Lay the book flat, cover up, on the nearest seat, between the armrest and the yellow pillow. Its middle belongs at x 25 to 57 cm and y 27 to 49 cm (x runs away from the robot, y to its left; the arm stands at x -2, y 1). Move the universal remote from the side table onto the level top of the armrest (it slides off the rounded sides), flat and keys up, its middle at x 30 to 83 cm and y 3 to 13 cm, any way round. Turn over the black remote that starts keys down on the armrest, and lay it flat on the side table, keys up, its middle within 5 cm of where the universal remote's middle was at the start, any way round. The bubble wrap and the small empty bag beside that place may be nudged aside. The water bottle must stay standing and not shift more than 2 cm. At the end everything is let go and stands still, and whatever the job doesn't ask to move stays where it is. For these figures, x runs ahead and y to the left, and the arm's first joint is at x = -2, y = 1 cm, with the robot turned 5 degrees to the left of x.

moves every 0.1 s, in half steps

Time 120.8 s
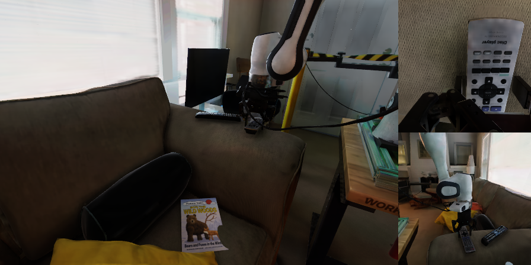C524 R560580436502600505411500546065e608420399

hold
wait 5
R501500499500502500460
R501500499500502500460
R500498500500502500460
R500498500500500500460
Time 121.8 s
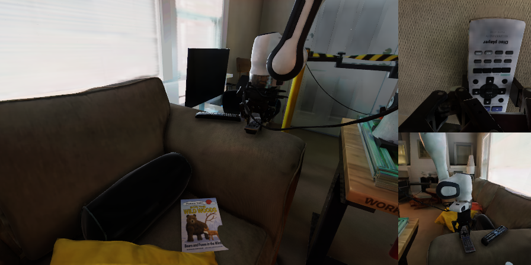C524 R560580436502600505411500546050e608420399

R500498500500500500460
R500498500500500500460
R500498500500500500460
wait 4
R500484500
R500470500
R500438500
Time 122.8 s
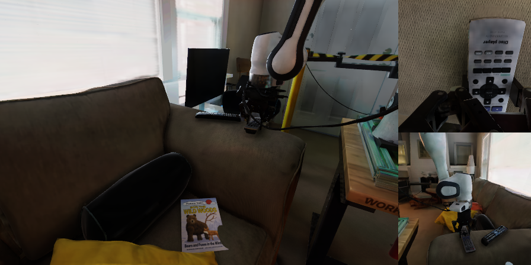C524 R560580437502600505411499546050e609419399

R501410499
R506418495
R508438490
R510464488
R513482491
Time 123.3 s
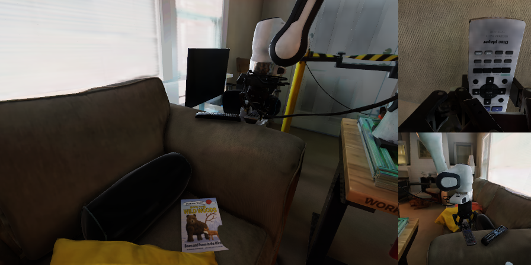C524 R559570437500600505411498546050e616414397

R513490494
R510492496
R506490497
R501490499
R499492499
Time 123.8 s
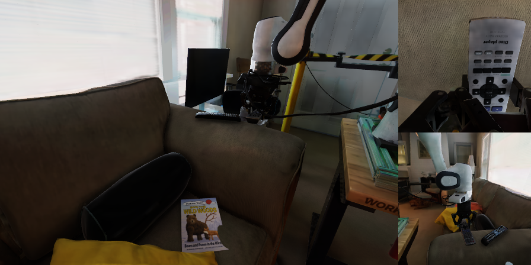C524 R560569436502600505411500546050e617413396

R500496500
hold
hold
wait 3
R493480522500510500490
R490458542501522499490
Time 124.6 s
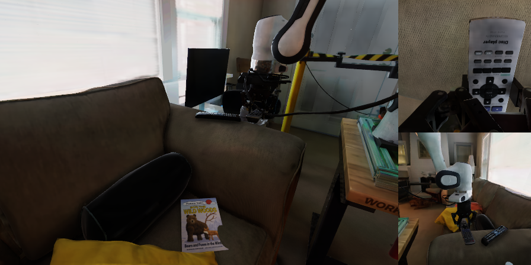C524 R561568437503600505413500549050e618412396

R486446567501532499490
R479442581500536500490
R476448581500536500490
R478466585500536500490
R477480591500538500490
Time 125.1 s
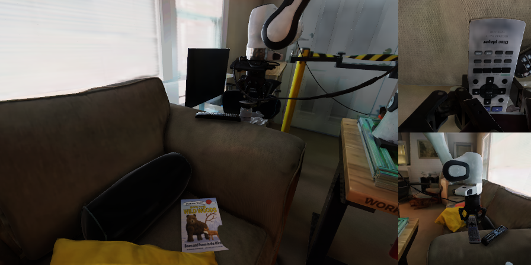C524 R559558451504600505425500566050e621411398

R480492588500536500490
R479502592499538499490
R476508598499540499490
R473512592500538497490
R472514596500540497490
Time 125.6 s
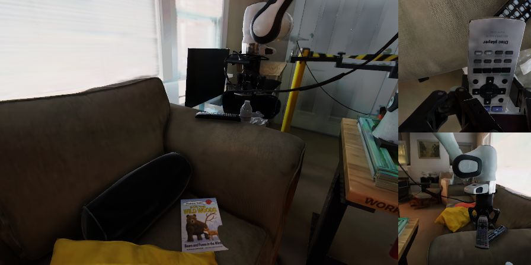C524 R558555467505600504443500582050e618413402

R471516599500540497490
R470516595499538499490
R470516598499538499490
R470516601499540499490
R470518595500538500490
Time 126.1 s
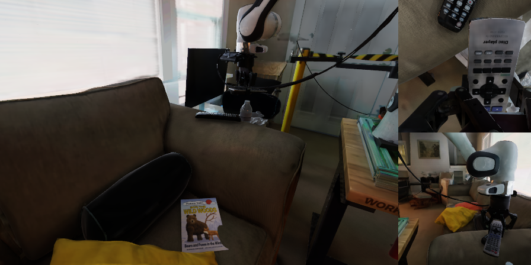C524 R557554483507600503464500593050e612419406

R467518598500538500490
R467520600499540499490
R467522595497538500490
R466522599497538500490
R467524600499538501490
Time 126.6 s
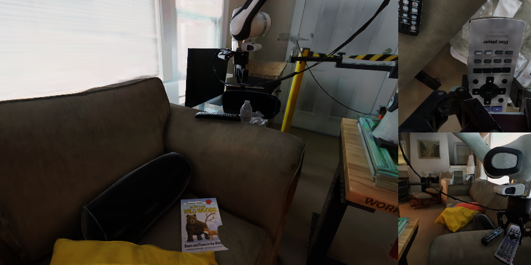C524 R555552500508600501488500599050e606426413

R467524595499536501490
R466528596499538501490
R463534599499538501490
R463536593499536501490
R463558590497534500490
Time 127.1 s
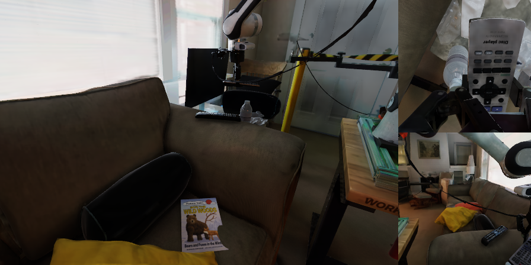C524 R553551516509600500512499599050e602437422

R464578585497532500490
R464594582499532501490
R465616562497524503490
R465630542497516503490
R466638525496510504490
